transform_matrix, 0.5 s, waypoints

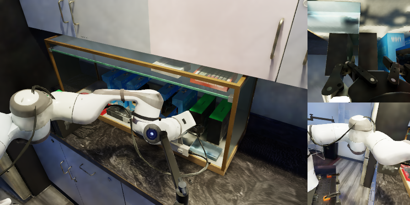R 560 -646 130, 75 -47 -47, 53 85 -2, 84. Camera -252 -552 793, 83 8 -56, 6 -100 -6
matrix: -0.408 0.528 0.745 0.560 0.236 0.849 -0.472 -0.646 -0.882 -0.017 -0.471 0.130; gripper: 0.084

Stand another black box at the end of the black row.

matrix: -0.387 0.533 0.753 0.594 0.248 0.846 -0.472 -0.668 -0.888 0.004 -0.459 0.139
